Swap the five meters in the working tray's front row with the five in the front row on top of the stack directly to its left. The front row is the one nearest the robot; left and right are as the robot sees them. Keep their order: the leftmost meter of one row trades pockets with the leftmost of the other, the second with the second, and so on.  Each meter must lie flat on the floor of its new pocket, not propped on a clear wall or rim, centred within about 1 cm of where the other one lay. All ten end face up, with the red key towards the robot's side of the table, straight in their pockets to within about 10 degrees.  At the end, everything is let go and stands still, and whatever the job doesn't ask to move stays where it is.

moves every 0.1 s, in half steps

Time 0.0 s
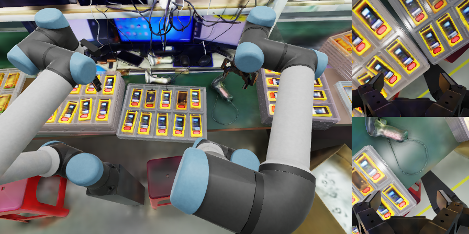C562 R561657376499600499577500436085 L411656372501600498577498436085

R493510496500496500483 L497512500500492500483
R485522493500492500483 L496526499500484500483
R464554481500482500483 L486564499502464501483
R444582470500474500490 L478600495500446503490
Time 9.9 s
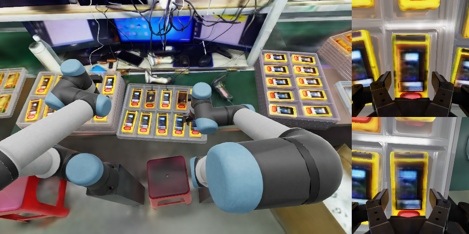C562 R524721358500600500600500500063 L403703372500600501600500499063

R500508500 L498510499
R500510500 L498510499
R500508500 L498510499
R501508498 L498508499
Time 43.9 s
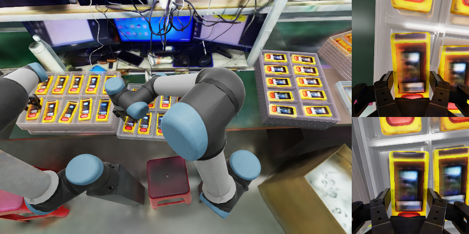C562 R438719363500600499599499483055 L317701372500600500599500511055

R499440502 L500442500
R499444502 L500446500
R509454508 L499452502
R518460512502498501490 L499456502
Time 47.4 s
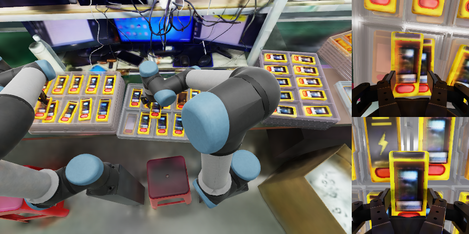C562 R471715381500600500600500494059 L335692371498600501599502510047

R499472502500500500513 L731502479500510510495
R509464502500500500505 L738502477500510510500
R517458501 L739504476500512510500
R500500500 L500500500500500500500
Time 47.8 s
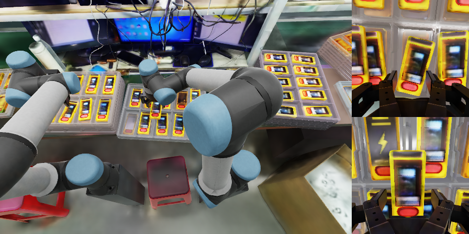C562 R472712381501600499600499494068 L363691370494600501600506506045

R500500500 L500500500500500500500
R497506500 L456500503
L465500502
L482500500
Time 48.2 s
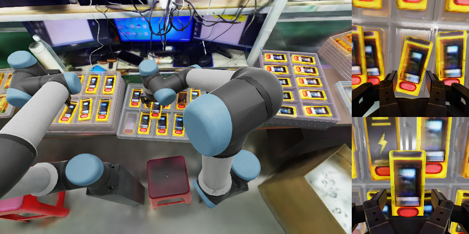C562 R472713381501600500600499494068 L361691370494600501600506507044

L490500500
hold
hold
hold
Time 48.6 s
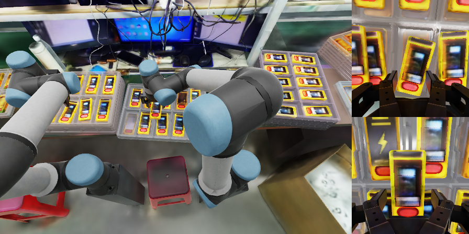C562 R472713381501600500600499494068 L360691370495600501600505507044

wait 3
R500496500 L492498501
R500494500 L482494500500502500500
R500486500 L452488502500504497500
R500476500 L425482503498506496500
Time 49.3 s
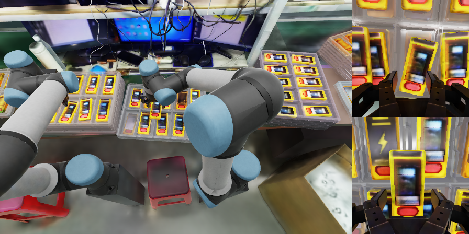C562 R472712380500600500600500494068 L357691370495600501600505506044

R499468502 L387482503499506494523
R499462502 L358484503498508493523
R510468500 L351492502498508493523
R521474499 L352502501498508493523
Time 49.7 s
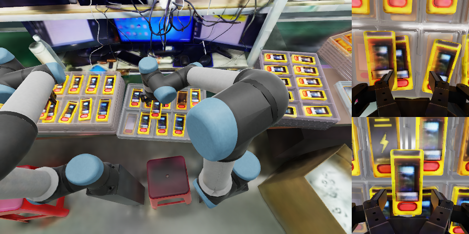C562 R472709380500600500600499494068 L342688371497600500600503503060

R555478496 L379506500498506493514
R587478491 L406510501499506494500
R629476484 L439508499
R661474476 L464506499
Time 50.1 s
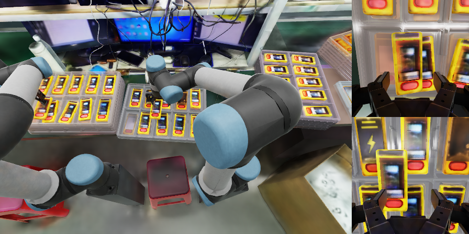C562 R482706379500600500600500494068 L330689371500600500600500500067

R684472474 L482504500
R697472470 L492502501
R703472469 L497502500
R707472468
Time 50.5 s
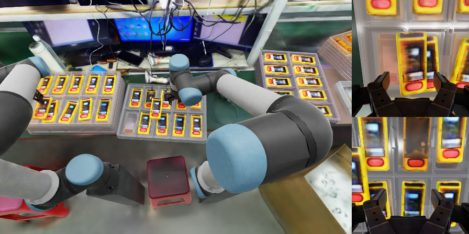C562 R505702377500600500600500494068 L328690371500600500600500500067

R690474469
R676476471
R638482476
R606486481
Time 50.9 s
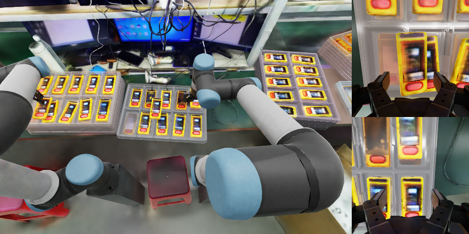C562 R526699373500600500600500494068 L328690371500600500600500500067

R568492486
R540496492
R521500496
R510500498
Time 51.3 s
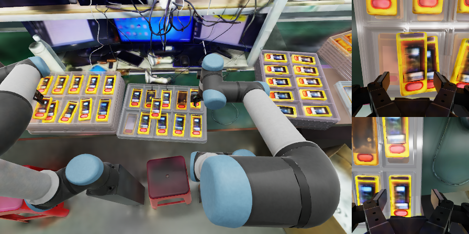C562 R533698372500600500600500494068 L328690371500600500600500500067

R504502498
hold
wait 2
L506504502499496520500
L511508506501492540500
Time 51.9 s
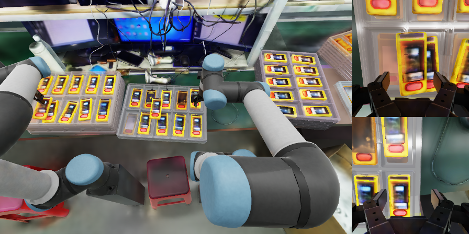C562 R533698372500600500600500494068 L329690371498600500600502500067

L512522507501492547500
L512532507502492545500
L509528505502494533500
L505520504501496521500
